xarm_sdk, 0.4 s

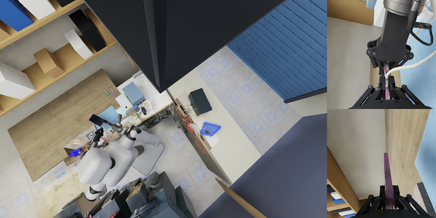R 403 -135 117, 98 11 -15, -16 9 -98, 11. L 349 -74 143, 29 -93 -21, -31 11 -95, 5. Camera -209 -324 1353, 13 -19 -97, -84 -54 -1
right.set_servo_cartesian([403.3, -135.3, 116.5, -98.9, 6.0, -84.6])
right.set_gripper_position(129)
left.set_servo_cartesian([348.8, -74.0, 142.5, -102.3, -14.7, -159.6])
left.set_gripper_position(62)

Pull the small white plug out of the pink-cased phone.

right.set_servo_cartesian([395.8, -139.1, 69.4, -107.6, 1.0, -87.3])
right.set_gripper_position(0)
left.set_servo_cartesian([363.5, -33.5, 130.8, -115.6, -30.3, -139.4])
left.set_gripper_position(0)
